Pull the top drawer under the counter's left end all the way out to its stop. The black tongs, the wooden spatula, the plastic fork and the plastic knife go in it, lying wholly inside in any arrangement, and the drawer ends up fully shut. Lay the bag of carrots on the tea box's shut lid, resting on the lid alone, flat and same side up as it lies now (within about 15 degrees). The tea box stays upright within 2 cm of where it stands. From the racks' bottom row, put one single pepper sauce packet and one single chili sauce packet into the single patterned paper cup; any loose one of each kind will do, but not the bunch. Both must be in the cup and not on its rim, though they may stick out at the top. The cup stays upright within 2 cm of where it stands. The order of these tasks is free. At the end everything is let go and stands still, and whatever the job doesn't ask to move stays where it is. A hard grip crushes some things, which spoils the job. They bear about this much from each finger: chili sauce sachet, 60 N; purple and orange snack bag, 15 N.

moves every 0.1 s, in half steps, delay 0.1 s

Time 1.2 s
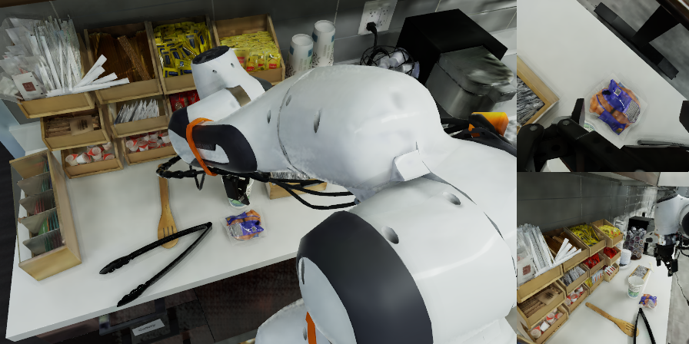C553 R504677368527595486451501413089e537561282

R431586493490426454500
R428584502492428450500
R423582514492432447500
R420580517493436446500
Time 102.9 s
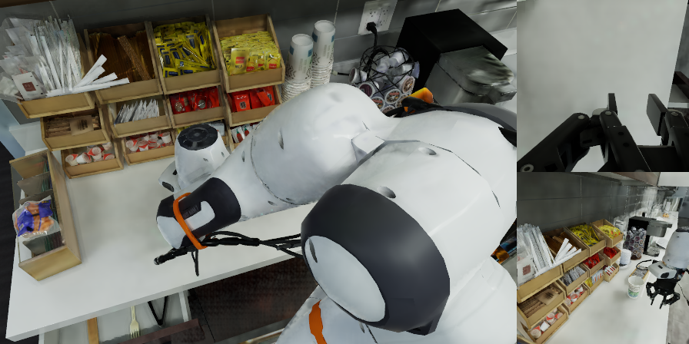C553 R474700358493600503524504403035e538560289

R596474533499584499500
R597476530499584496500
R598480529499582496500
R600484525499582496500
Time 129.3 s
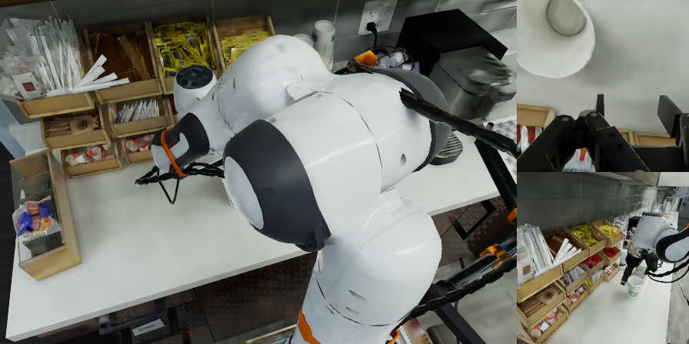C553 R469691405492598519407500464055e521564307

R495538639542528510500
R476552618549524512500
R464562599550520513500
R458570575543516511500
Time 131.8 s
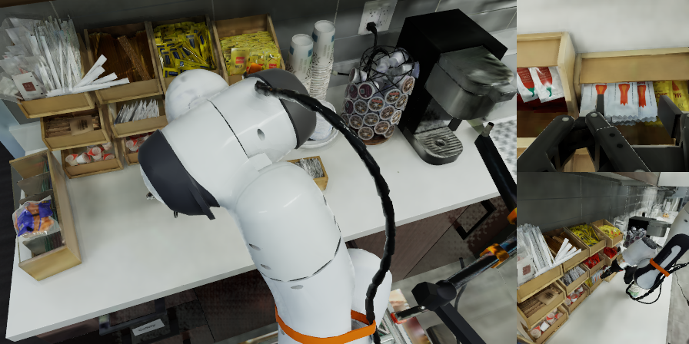C553 R467703438489579560401499483055e495581325

R493534542
R491532541506502500500
R490530534506502500500
R490526531507502502500
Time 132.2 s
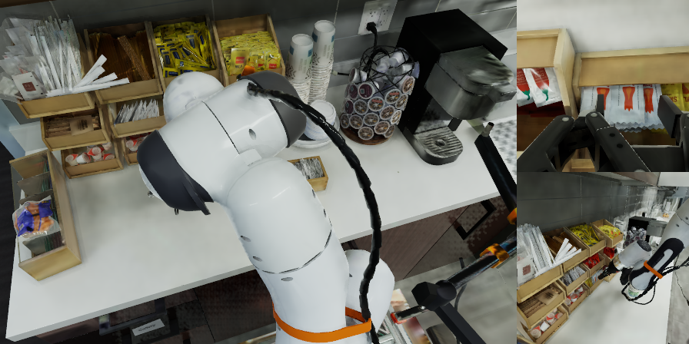C553 R466707443491579561401500485055e493585329

R492522527507502502500
R492520527507502502500
R495514521507502502500
R495510515507502502500
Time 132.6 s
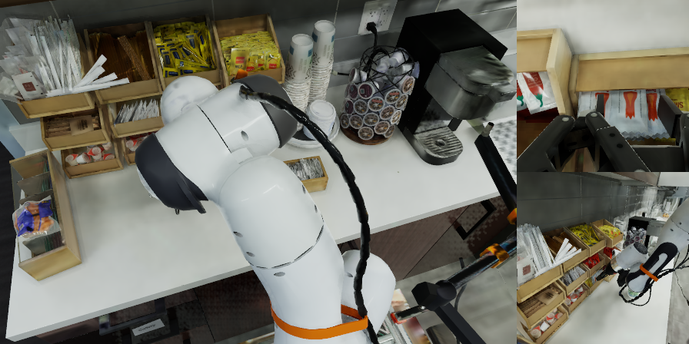C553 R465710446491579561401500486055e491588331

R497504511507500502500
R497502508
R497500506
R497500506
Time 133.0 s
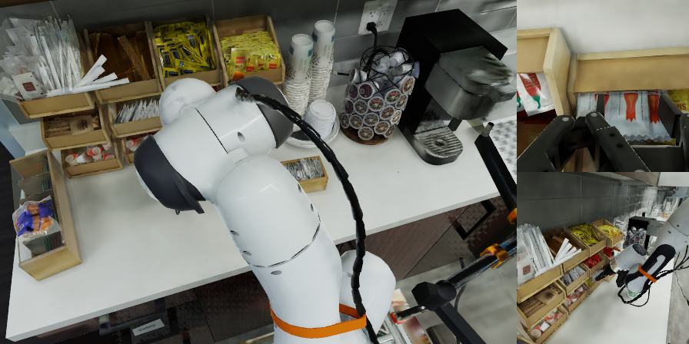C553 R465711447492578562401501486055e490590332

R498502504
hold
hold
hold
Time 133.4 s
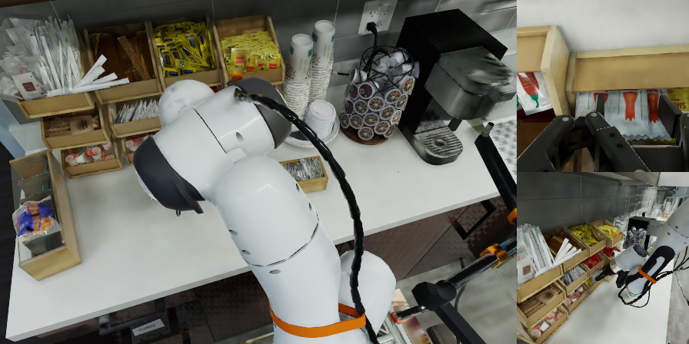C553 R465711447491577564401500486055e490590332

hold
hold
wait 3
R501500499497500500482
R501500499497500500482
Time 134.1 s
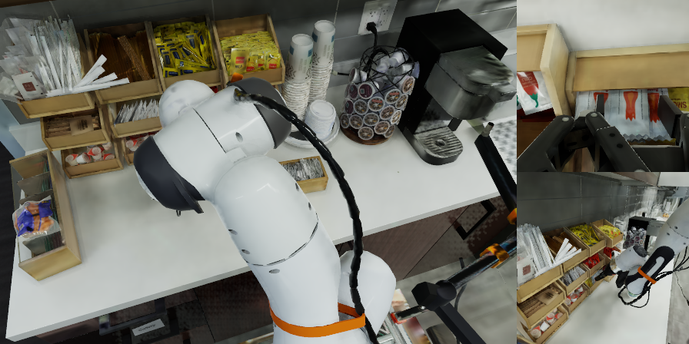C553 R465711448491576564401500486053e490591333

R501498499497500500485
R500498497499500499495
hold
hold
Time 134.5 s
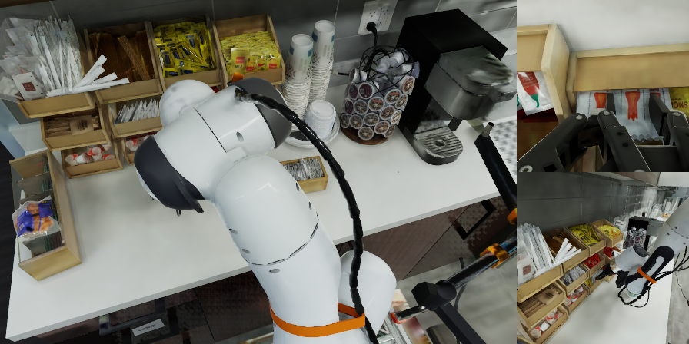C553 R465711448491576564401500486037e490591333

hold
hold
hold
hold
hold
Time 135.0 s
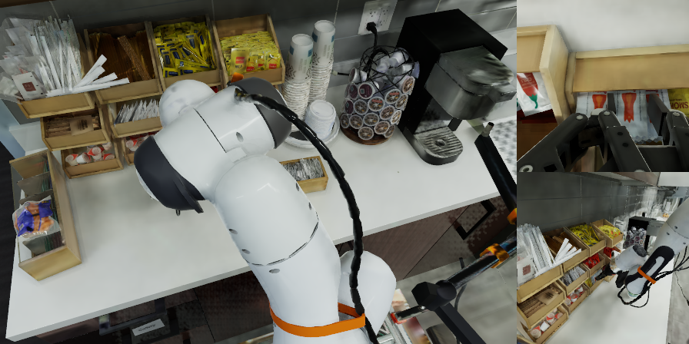C553 R465711448491577563401500486037e490591333

R501496499
hold
hold
hold
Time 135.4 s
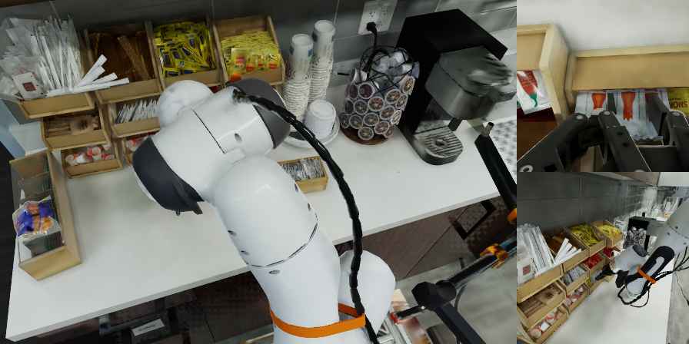C553 R465711448491577564401501486037e489590332

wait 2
R503490497504500502500
R503478497508498503500
R503468494514496503500
R504460493517494503500
R506460489518494502500
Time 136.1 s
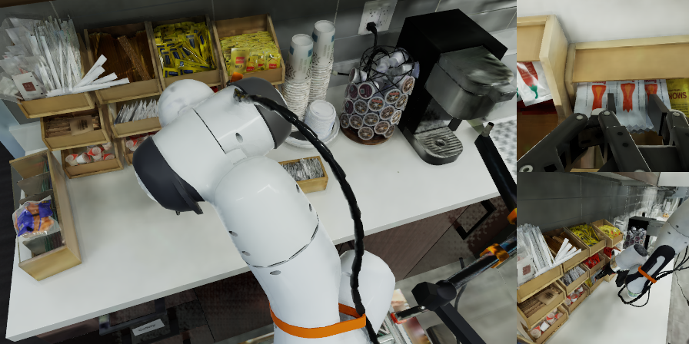C553 R464708448490575566401500486037e490590332

R508460485518492502500
R506460483515492502500
R508460482513490499500
R506468483510492499500
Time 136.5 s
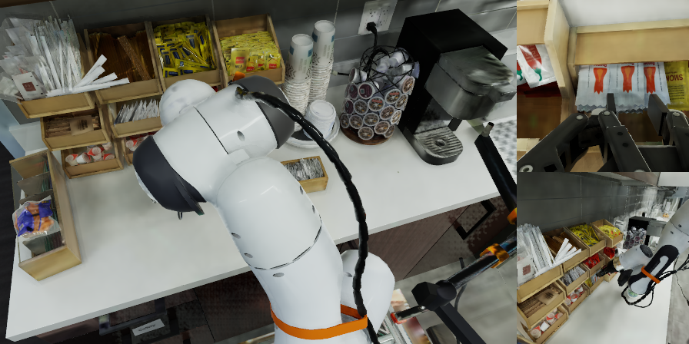C553 R465703448488570571401499484037e491588331

R505478487507492499500
R502486490504494499500
R500492492503494497500
R500494494503494497500
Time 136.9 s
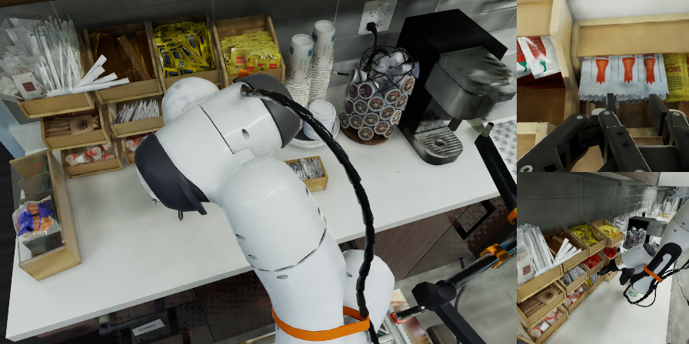C553 R466700447487568572401499484037e492586330

R500496494503494497500
R500496494504494499500
R500496497
hold
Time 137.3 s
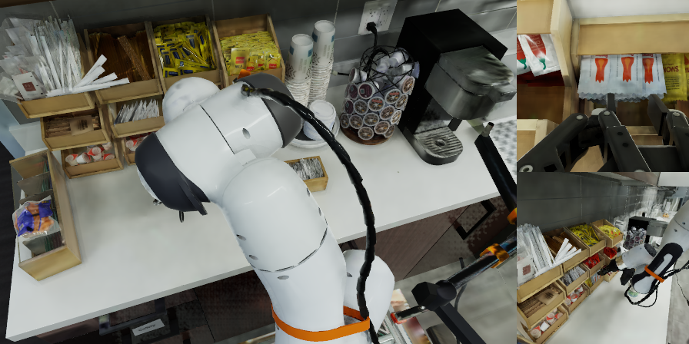C553 R465700446486567573402500481037e492586329

hold
R501498504
R501500504
hold
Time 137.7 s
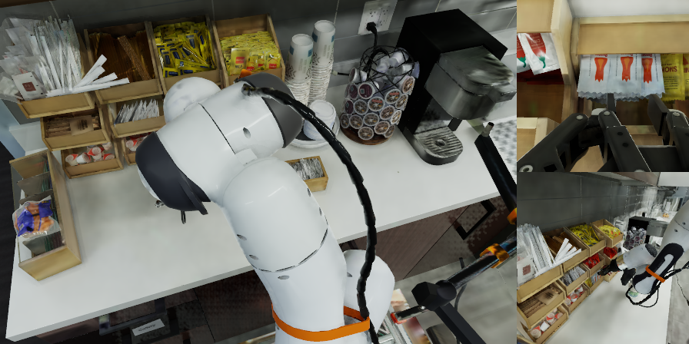C553 R466699445486567573402500480037e492586329

hold
hold
hold
hold
R496516501494502500516
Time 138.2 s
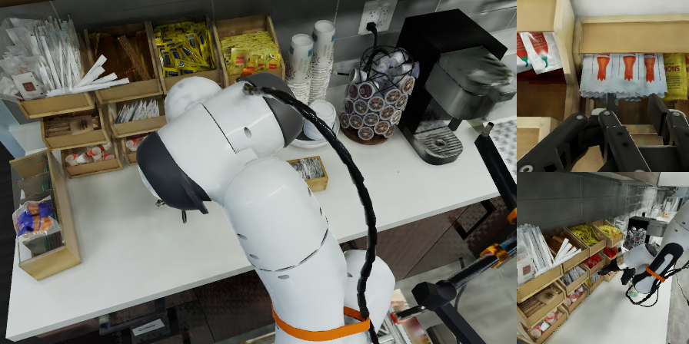C553 R466699446486567573402500480037e493586330

R497528503490504498516
R497540506487504498513
R497546508485506498500
R494546517486506497500
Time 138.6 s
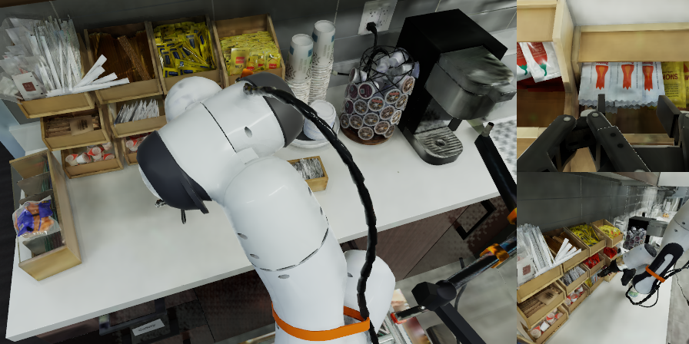C553 R466702445486570571402500481053e493586330

R494544522487506498500
R492542527490506498500
R491542528490506498500
R491542528492508500500
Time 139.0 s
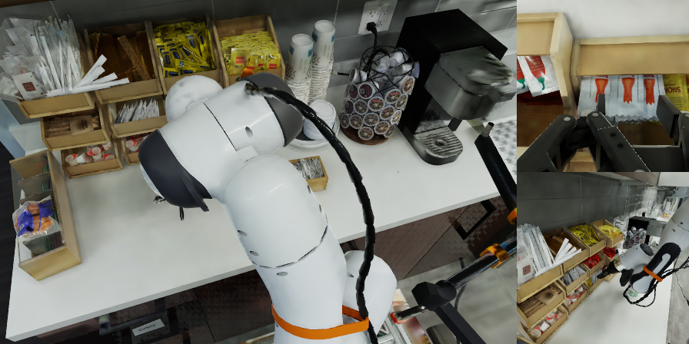C553 R466706445488573567402500482053e493587331

R491540528492508500500
R492534524494506500500
R494528520494506500500
R494522517497506500500
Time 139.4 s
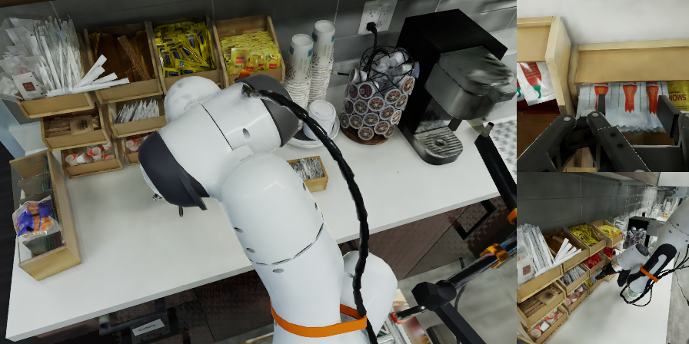C553 R465709447489575565401500483053e492589333

R494520514
R494518511
R495518510
R495514510
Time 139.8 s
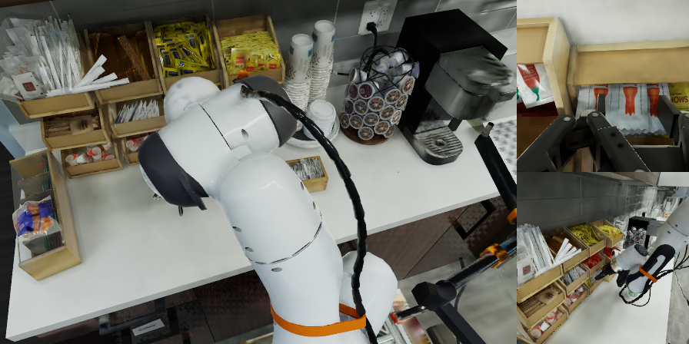C553 R465710448490576564401500484053e491590333

R497510508
R500504506
hold
hold
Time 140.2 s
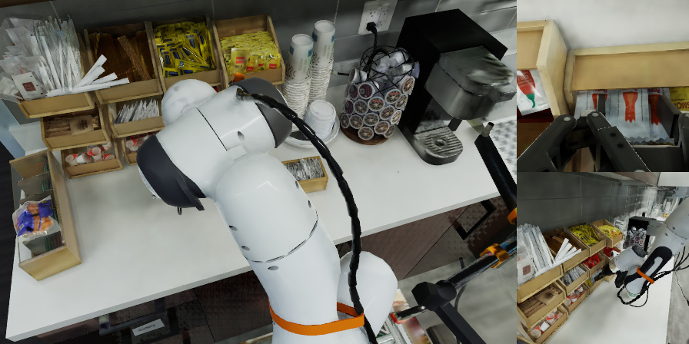C553 R464712449490576564401500485053e490592334

R500496497
R500496497
R502498496
R503498497
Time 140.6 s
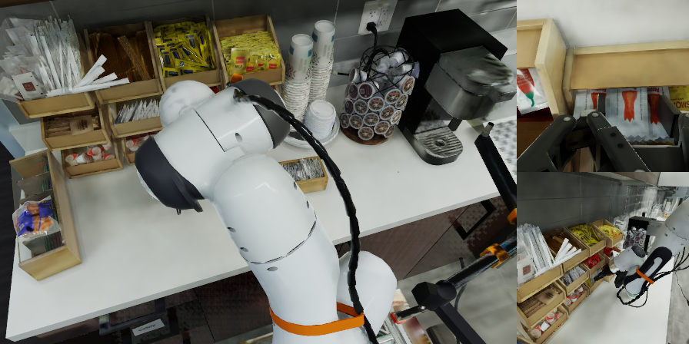C553 R464711450491576564401500486053e489592334

R503500497
R503500497
R502500496
R502500496
R502500496499498501483
R502500496499498501483
R502500496499498501487
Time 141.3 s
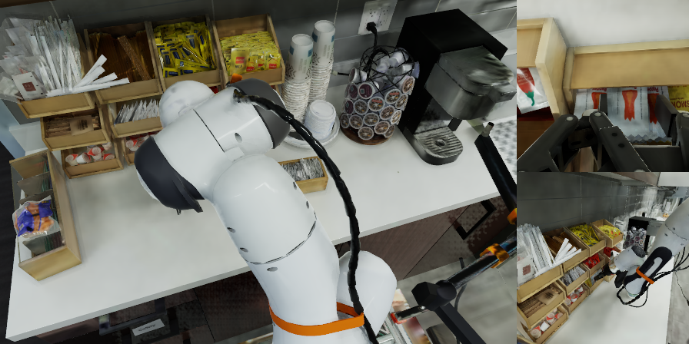C553 R464711450491576564401500486044e489592334

hold
hold
hold
hold
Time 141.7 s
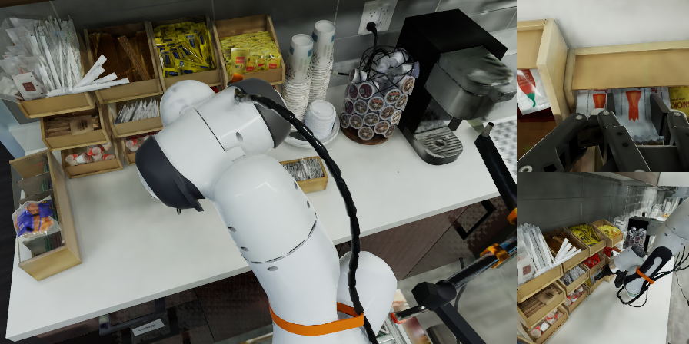C553 R465712450491576564401500486038e490592334

R500498497
R500498497
hold
hold
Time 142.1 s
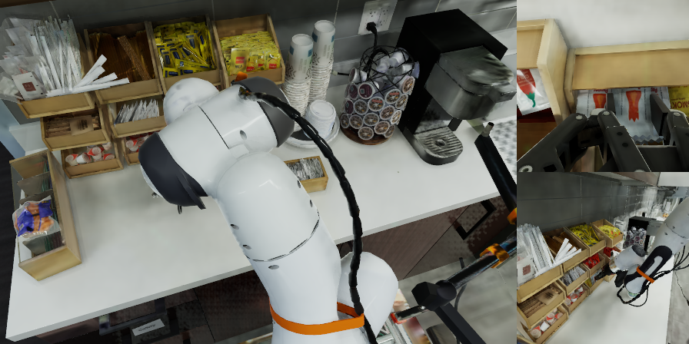C553 R465711450490576564401499485037e491591335

hold
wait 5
R500488494507500499500
R500476494511500500500
R502468493515498502500
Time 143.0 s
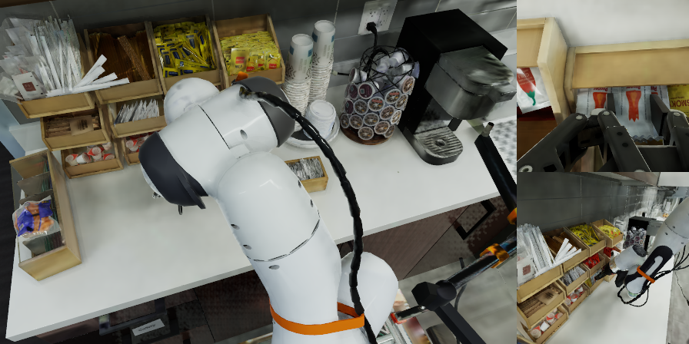C553 R464711449489575565401499485037e491591334

R503462492517498501500
R507458490517498501500
R509458492514498501500
R510456490511498500500
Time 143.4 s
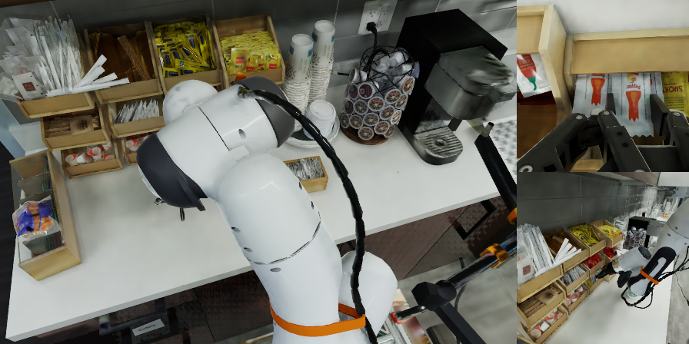C553 R464706448487570570402499482037e491590333

R510456490508498500500
R509466492506498497500
R507478496
R504482502
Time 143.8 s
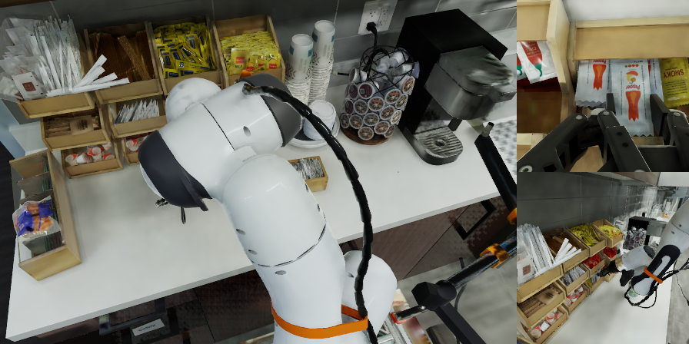C553 R465702446485568572402499481038e492588332

R501482507
R500482508
R501482510
R501482510
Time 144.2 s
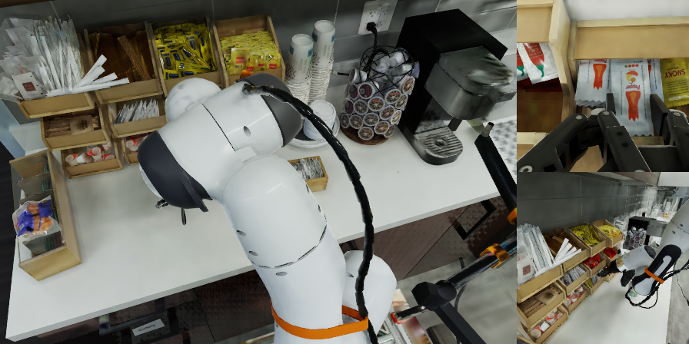C553 R465702445486568572402500480038e492587331

R500482511
R498482513
R498484513
R498484513
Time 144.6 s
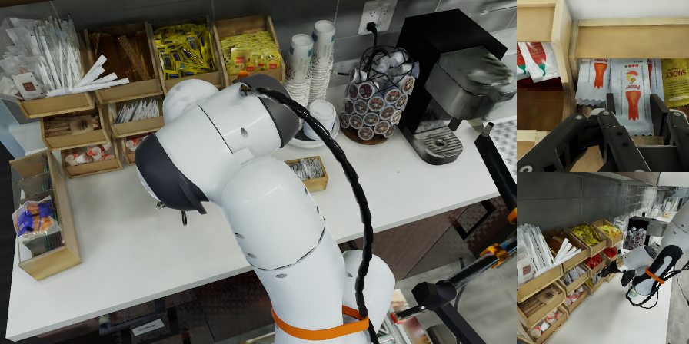C553 R466702445486568572402501480038e492587330

R498484513
R498484513
R498486513
R498488510
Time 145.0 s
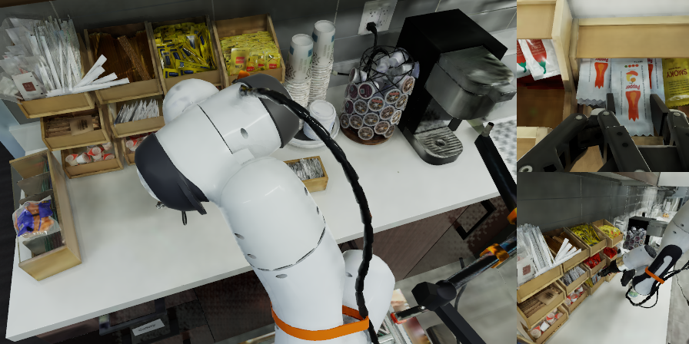C553 R466701446486567573402501480038e492587330

R497494506
hold
R499506499
R499510496
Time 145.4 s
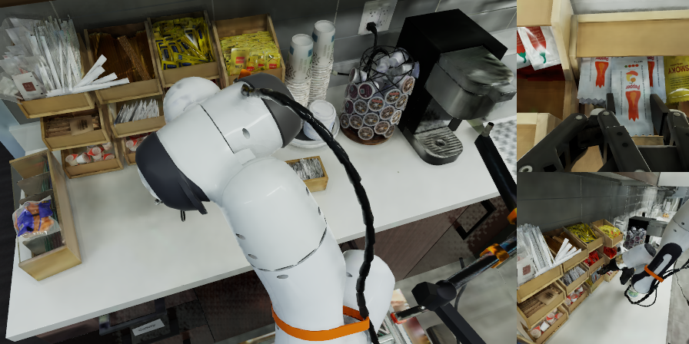C553 R466699447486566574402500481038e492586330

R499512496
R500516494
R500518494
R500518494
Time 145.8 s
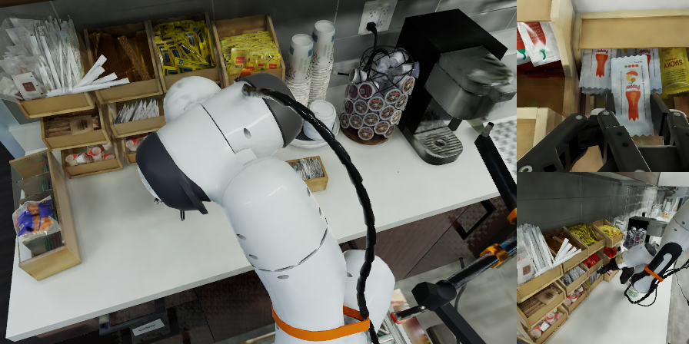C553 R465698447486566574402500481038e493586330

R503504483494500500500
R507490472493498498500
R514474454483490497500
R521460437475484493500
R534442408458476490500
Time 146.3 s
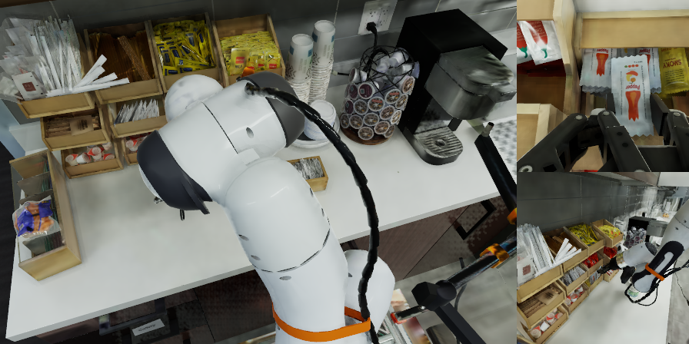C553 R466696446485567573402501479038e495583328

R551428384447472487500
R570422358441474484500
R582416342443478482500
R585436328451484483500
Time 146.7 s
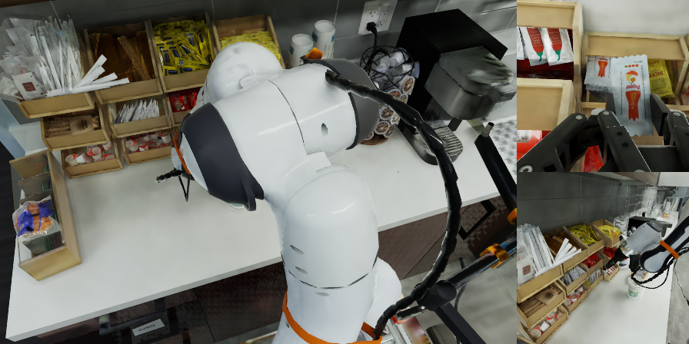C553 R469689438483580557405501470038e511572321

R586458322459488486500
R587482323466494487500
R588496330469500488500
R580500351473504489500
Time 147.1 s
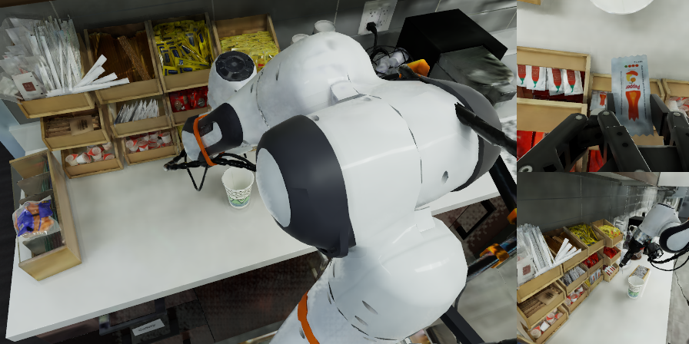C553 R481678415485592536407500462038e532562301

R571498371478506491500
R553500410486506494500
R539504442492506494500
R528508466496506496500
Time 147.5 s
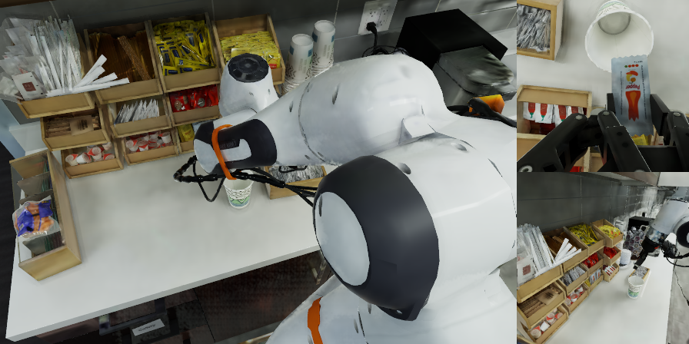C553 R489676400487595527408498462038e542561289

R521512478497506494500
R519514482496506493500
R517514486496506493500
R516510488497506494500
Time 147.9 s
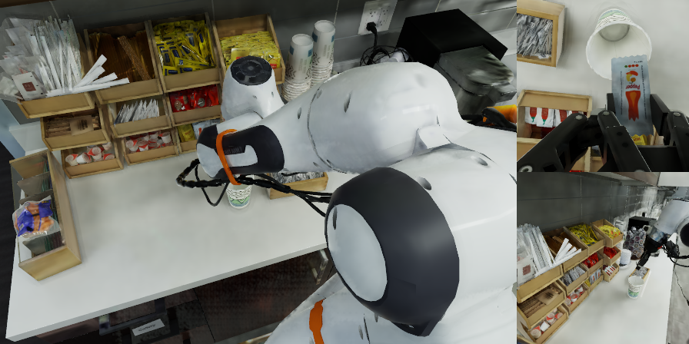C553 R490676397488596526407499462038e544561287

R510506493
R506502497
hold
hold
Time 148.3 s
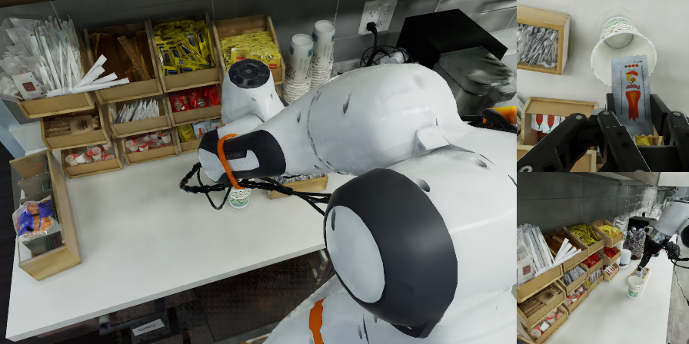C553 R492678396491596526407501464038e544561287

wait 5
R495522510
R491544519
R491568519506500503500
R491588519510500505500
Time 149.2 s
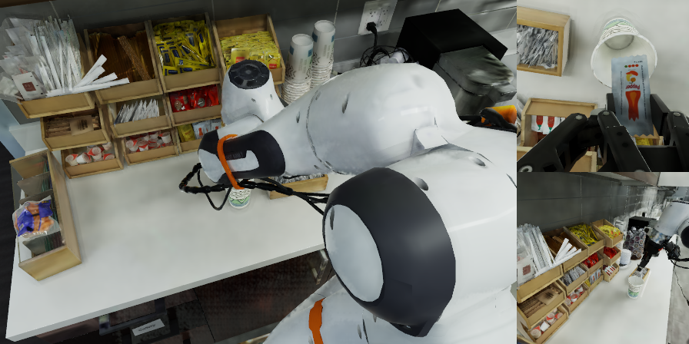C553 R492678396491596525407501465038e544561287

R495600515512500508500
R500604511514500506500
R502596511513500505500
R504586513511502503500
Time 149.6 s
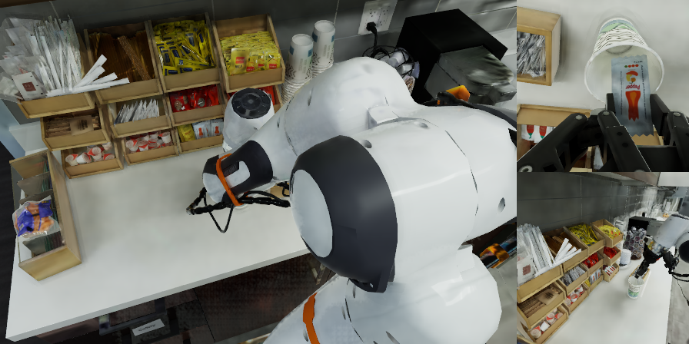C553 R490691397488594531407500464038e537561296

R504574513508502503500
R504564516507502502500
R502546514
R504530516
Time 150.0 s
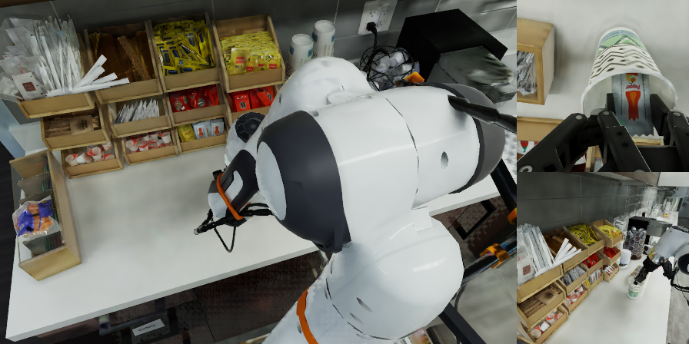C553 R490701396487593534407500464038e531562304

R502516514501502501506
R501508516501500501506
R499504514504500502505
R497504514
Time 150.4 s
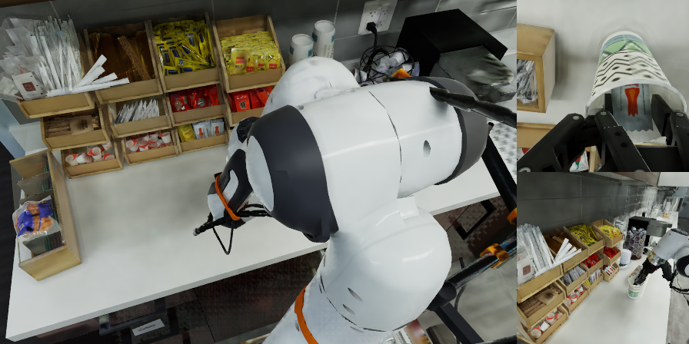C553 R491703397487593534406500465042e528563306

R497506511
R498508507
R501506507
R503502506
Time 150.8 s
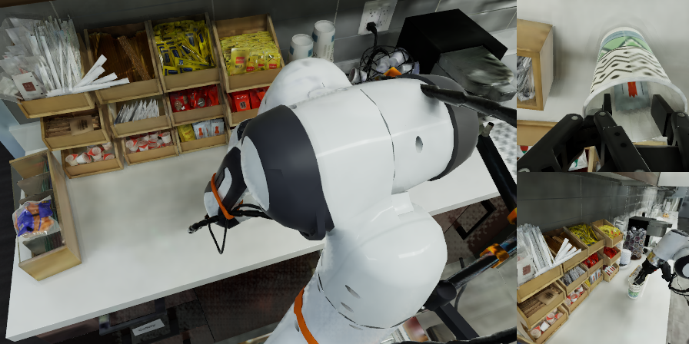C553 R490704398487593535407500464043e527563307

R503498506
R501496504
R500496503
hold
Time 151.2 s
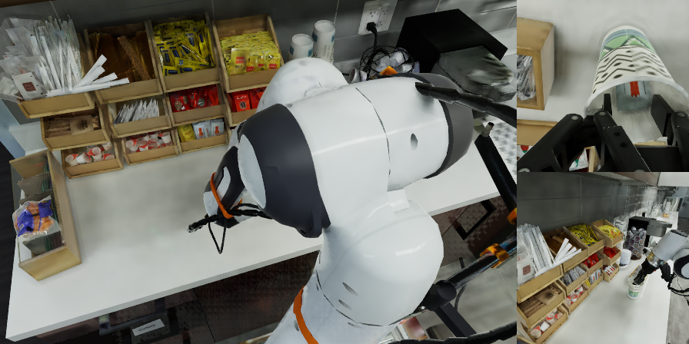C553 R491704398487593535407500464043e527563308

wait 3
R502476493506498503500
R503454489514498506500
R502432493525500509500
R506418492534502513500
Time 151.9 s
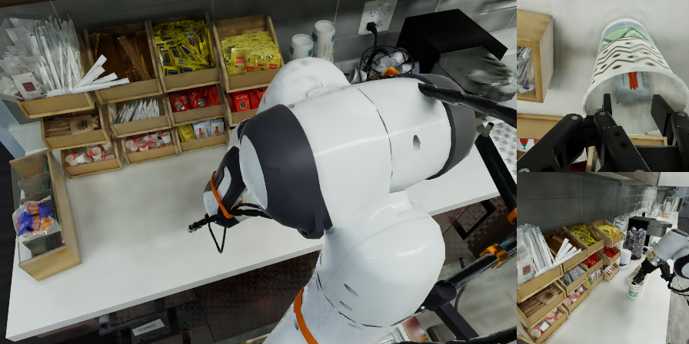C553 R490703399486592537407500464043e527563308

R515420510541506514460
R522428529542508513460
R536456562529512508461
R543482591520516504471
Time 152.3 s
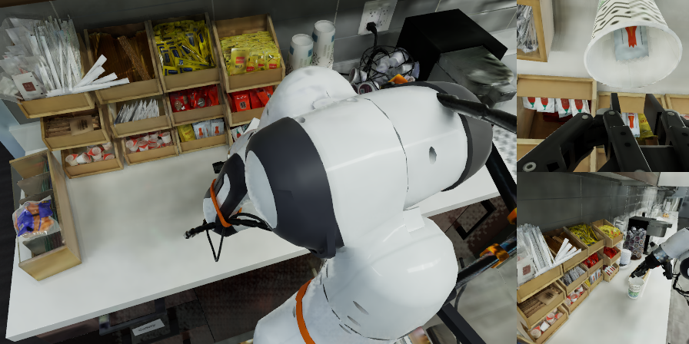C553 R489691404479581555406499466025e528562304

R546506613510514502480
R541522632506512500490
R529542634504500499500
R519556629504490502500
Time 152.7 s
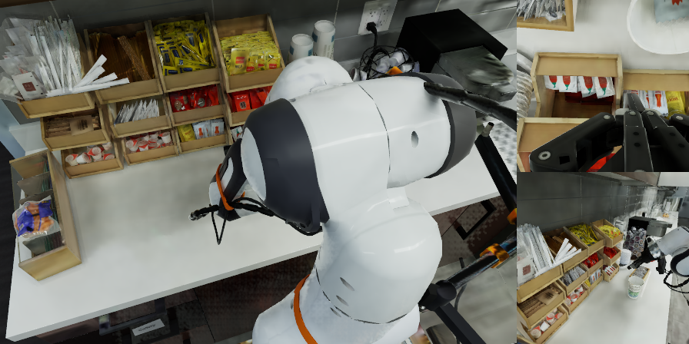C553 R495689417482577561404500472000e528564311

R507566616503480503500
R502570605503476506500
R488568590501472507500
R477562578500470508500
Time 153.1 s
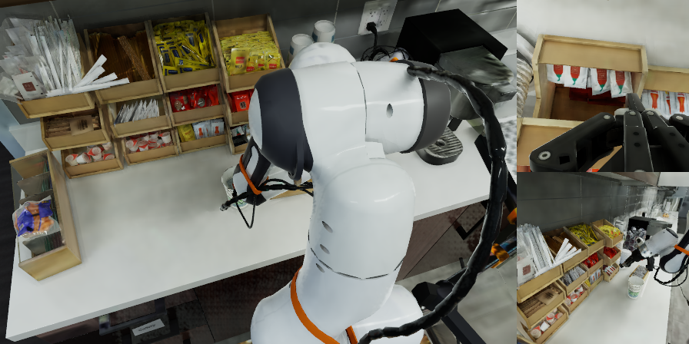C553 R498696433478577560407503462000e530572328

R471554568500470511500
R469548564500472511500
R479534547498482510500
R485520533498492507500e557538535
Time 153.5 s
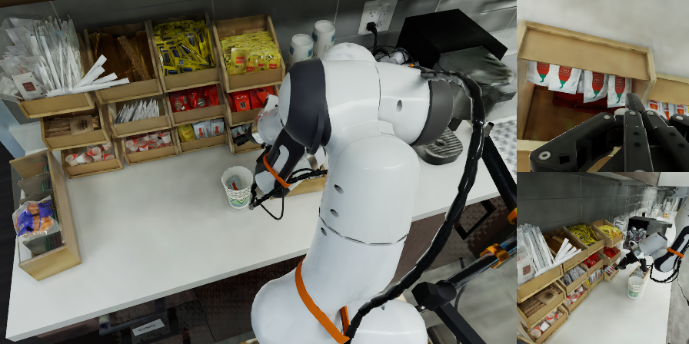C553 R495704441467576556415501448000e539580341

R487506521497498506500e536520515
R487498509
R493494504
R497494503
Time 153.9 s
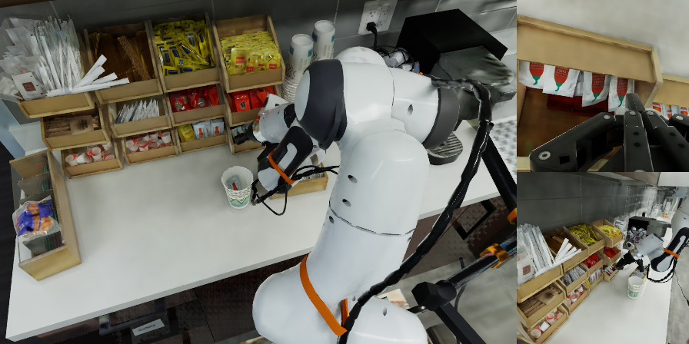C553 R494707444464576554416498446000e544585344

hold
hold
hold
hold
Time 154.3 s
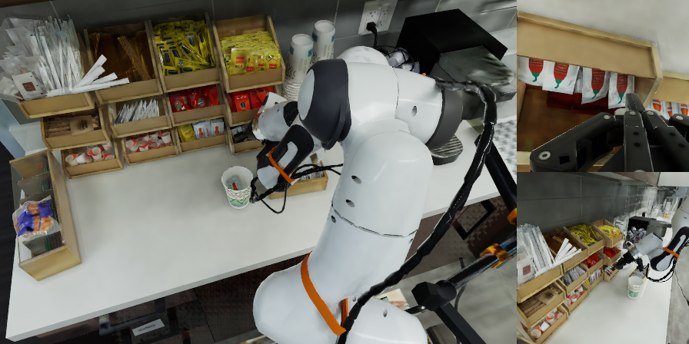C553 R494706444463576554416498446000e545585344

hold
hold
hold
hold
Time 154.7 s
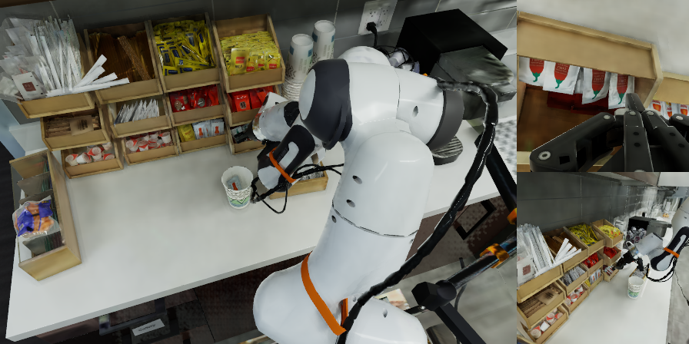C553 R494706444463576554416498446000e546585344

R493514510504500504500
R488526519505498506500
R482536528508498509500
R479542536512496510500
R479540536511496509500
R482536536511498506500
